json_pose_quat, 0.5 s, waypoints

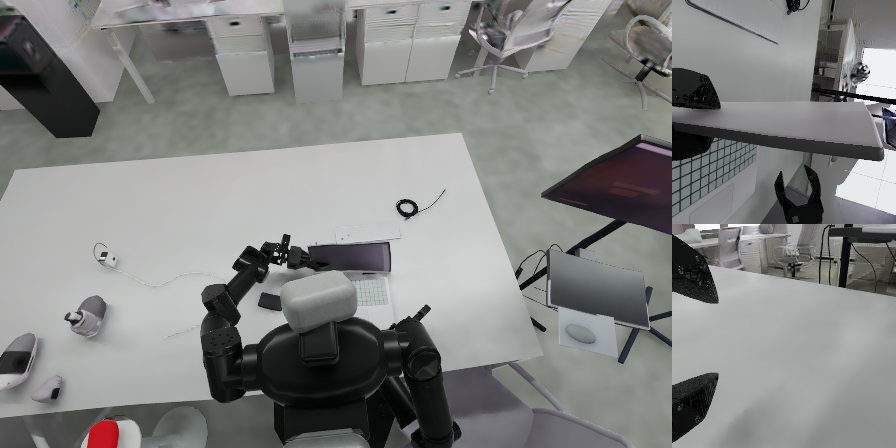R 193 -385 83, 51 -67 -54, -32 43 -84, 69. L 427 -28 95, -18 -95 -25, -98 15 15, 5. Camera -107 -37 1415, 48 -3 -88, -9 -100 -2
{"right": {"position": [0.193, -0.385, 0.083], "rotation": [0.154, -0.280, 0.832, -0.454], "gripper": 0.069}, "left": {"position": [0.427, -0.028, 0.095], "rotation": [0.501, 0.550, -0.569, 0.351], "gripper": 0.005}}

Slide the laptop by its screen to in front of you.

{"right": {"position": [0.193, -0.385, 0.082], "rotation": [0.155, -0.280, 0.831, -0.454]}, "left": {"position": [0.432, -0.008, 0.095], "rotation": [0.514, 0.550, -0.567, 0.334], "gripper": 0.000}}
